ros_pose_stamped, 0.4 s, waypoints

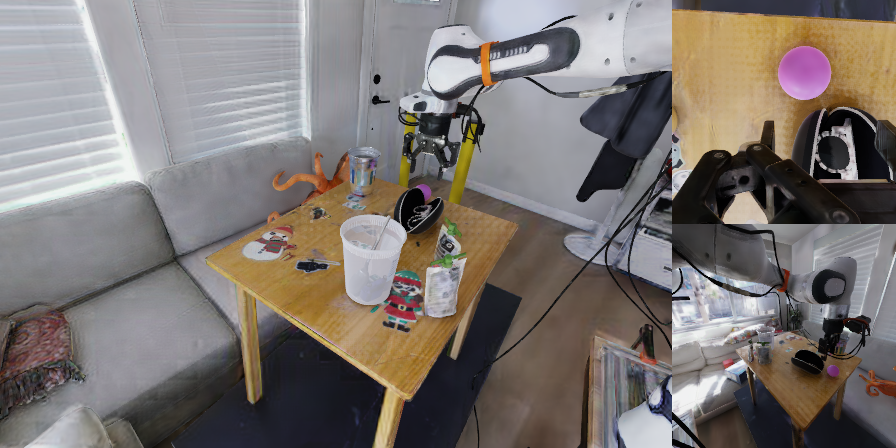R 607 -238 96, 0 0 -100, -100 2 0, 74. Camera 348 604 468, 46 -71 -53, -83 -55 2
pose: {position: {x: 0.6071, y: -0.2379, z: 0.0957}, orientation: {x: -0.701, y: 0.713, z: 0.002, w: 0.001}}
gripper: {position: 0.0745}

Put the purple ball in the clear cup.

pose: {position: {x: 0.6177, y: -0.2678, z: 0.0947}, orientation: {x: -0.704, y: 0.710, z: 0.002, w: 0.001}}
gripper: {position: 0.0740}
